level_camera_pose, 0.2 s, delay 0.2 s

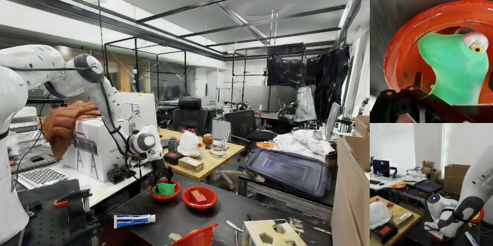R -109 531 857, 24 94 -24, 68 1 73, 85. Camera 577, 0 20 98, 100 0 0
R473633464524594476568501573085

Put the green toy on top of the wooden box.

R473632464525594476569500573027
